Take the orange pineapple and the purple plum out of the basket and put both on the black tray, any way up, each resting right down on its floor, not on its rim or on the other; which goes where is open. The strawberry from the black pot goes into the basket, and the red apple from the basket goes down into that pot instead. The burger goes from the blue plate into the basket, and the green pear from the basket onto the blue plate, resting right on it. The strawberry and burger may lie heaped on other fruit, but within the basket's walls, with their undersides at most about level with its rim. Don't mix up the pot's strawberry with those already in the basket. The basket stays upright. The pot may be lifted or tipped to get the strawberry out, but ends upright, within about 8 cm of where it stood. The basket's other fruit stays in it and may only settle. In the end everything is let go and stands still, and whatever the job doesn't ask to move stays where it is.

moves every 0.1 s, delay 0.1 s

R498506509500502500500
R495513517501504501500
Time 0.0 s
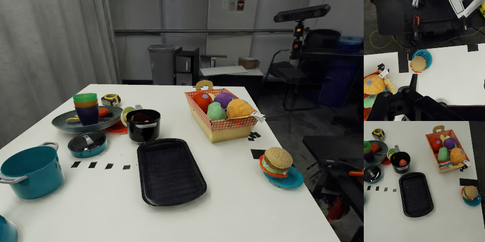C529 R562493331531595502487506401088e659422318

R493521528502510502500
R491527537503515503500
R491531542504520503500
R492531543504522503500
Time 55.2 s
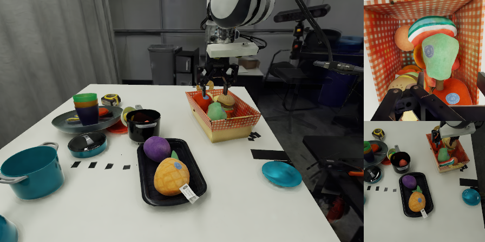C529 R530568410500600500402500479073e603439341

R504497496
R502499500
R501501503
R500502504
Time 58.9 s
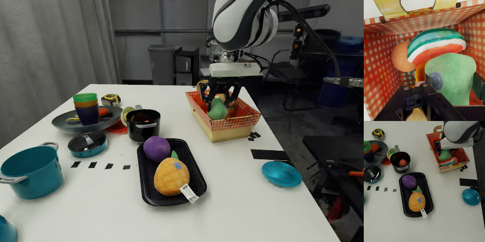C529 R532580406498600499401498486055e600442342

R502464502501499497490
R503478502502500496490
R504491502502500496490
R505498502502501495490
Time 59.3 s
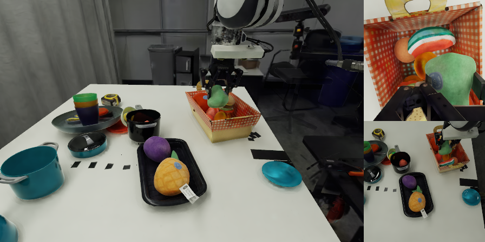C529 R531569406496600498401496485055e606437340

R505500502502501495490
R505499502502501495490
R503499502502501496490
R501499502
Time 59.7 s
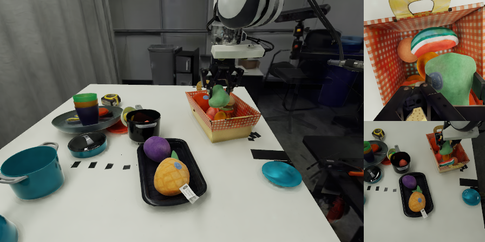C529 R533569406498600499401498485055e606437340

R499499503
R498499503
R498499503
R498500503
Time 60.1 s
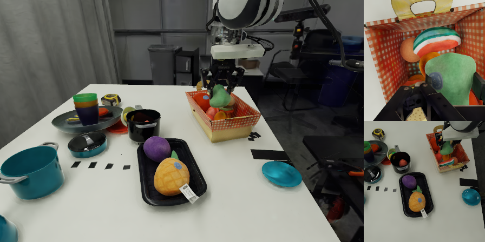C529 R533569406500600500401500485055e606437339

R498500502
R498501501
R498501501
R499502501
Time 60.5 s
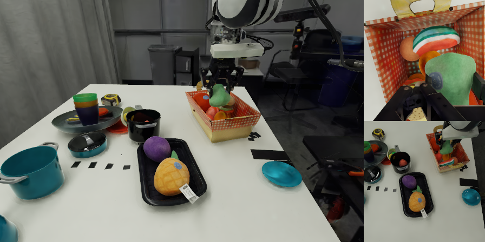C529 R533568407500600500401500485055e606437339

R499502501
R499502501
R505494494
R510484488500498500490
R516478477500496500490
R521472466499493501490
R527471456498492502490
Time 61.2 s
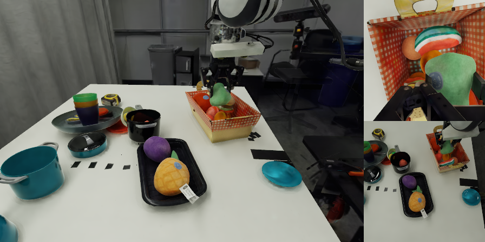C529 R534567406502600501401502483055e607436339

R532473451498491502490
R535477448498490502490
R536481447498490503490
R536486446498490503490
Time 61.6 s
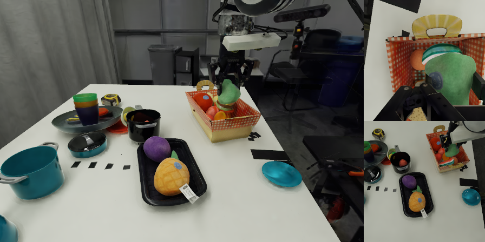C529 R539561396503600501404503474055e616430335

R536489447499490503490
R535492447499490504490
R533494446499490505490
R532498446499490505490
